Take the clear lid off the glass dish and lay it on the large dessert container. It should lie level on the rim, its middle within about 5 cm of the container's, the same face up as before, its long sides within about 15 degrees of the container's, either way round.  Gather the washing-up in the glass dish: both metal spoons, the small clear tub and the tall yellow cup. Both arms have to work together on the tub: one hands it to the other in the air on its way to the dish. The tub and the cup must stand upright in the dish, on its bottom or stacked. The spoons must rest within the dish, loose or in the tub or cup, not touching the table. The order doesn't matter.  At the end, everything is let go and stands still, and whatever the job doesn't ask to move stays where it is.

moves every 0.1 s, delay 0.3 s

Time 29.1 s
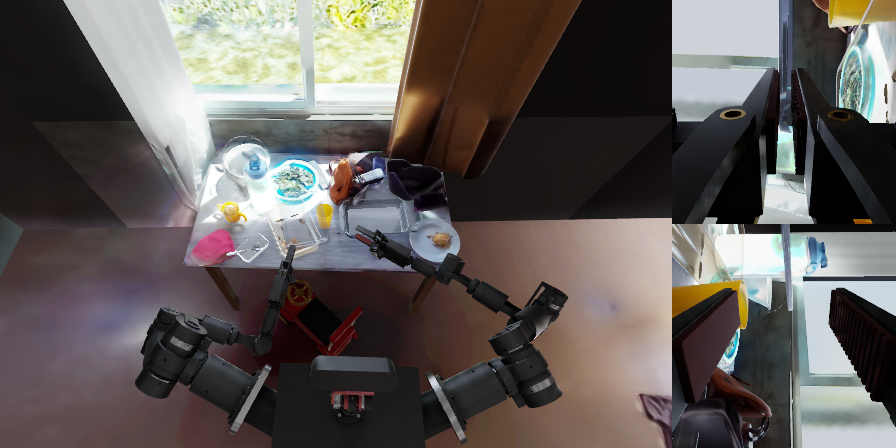C558 R524798424416500554500400500054e663774328 L459803407512495599501600505006e369785329

L500502498
hold
hold
hold
L502512500e505503498
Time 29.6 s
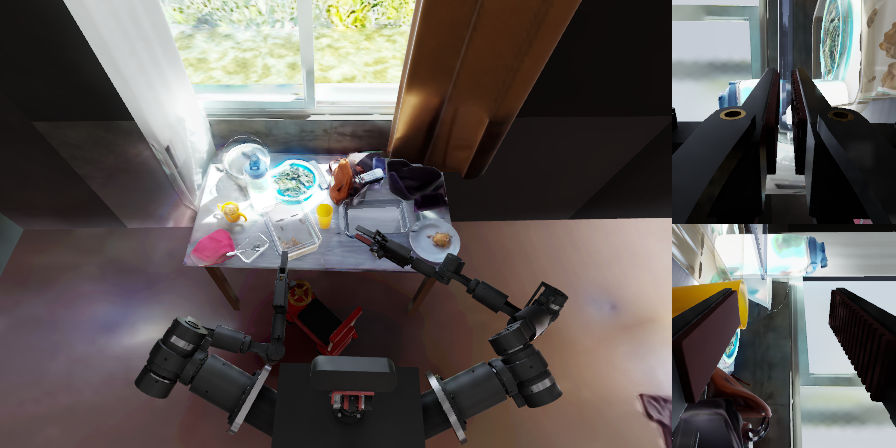C558 R524798424416500554500400500054e663774328 L454808405501500600500600500006e377792323

L507532501e514508495
L508536500e517509494
L505519499e510505497
L502504499
hold
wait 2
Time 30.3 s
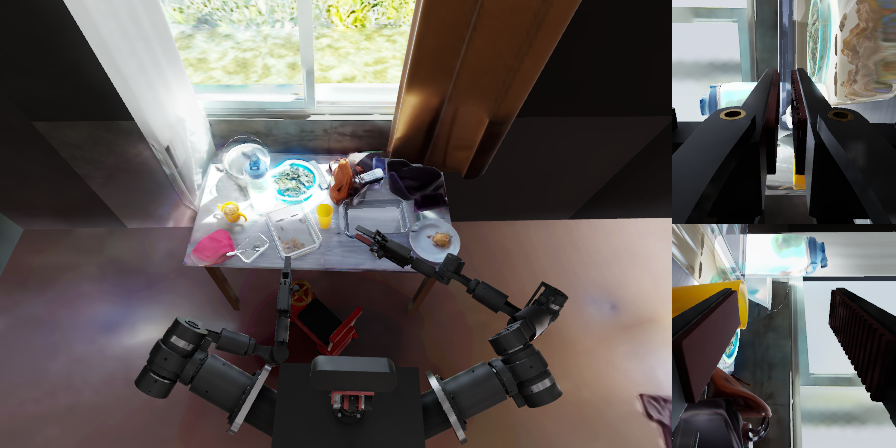C558 R524798424416500554500400500054e663774328 L456819405501500600499600500006e381794322

L500500500500499500522
L500500499500499500522
L500500494500500500518
L500500490500500500505
L501499487
L501498486
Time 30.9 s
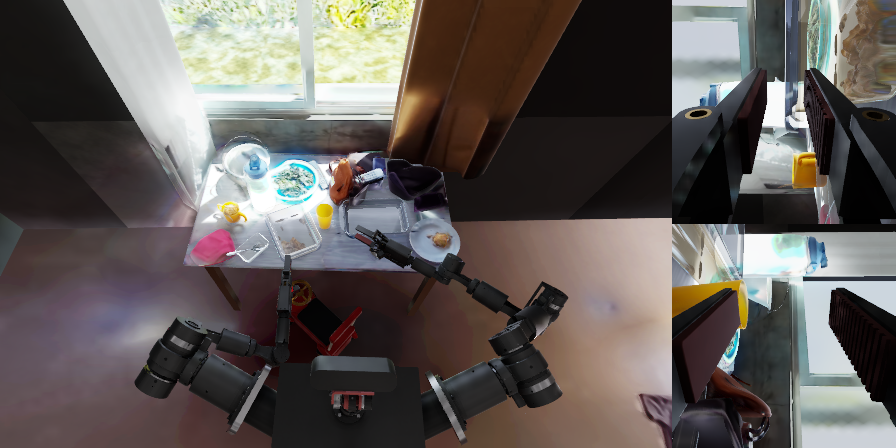C558 R524798424416500554500400500054e663774328 L456819404500499600500600501026e381795321

L501498489
L500495491
L500491491
L500490490
L500494493
